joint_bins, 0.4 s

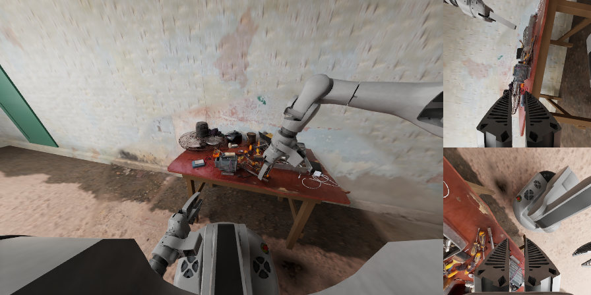R joints 16 -60 -93 -107 -59 79 25, 240 -182 163, 19 17 -97, -67 74 0, 43. L joints 130 46 22 -127 57 19 28, 156 130 91, 95 -31 0, -6 -17 -98, 36. Base. Camera -244 23 561, 89 0 -46, 1 -100 0

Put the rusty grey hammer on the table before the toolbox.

128 128 128 128 128 128 128 92 128 128 128 128 128 128 128 78 144 128 128
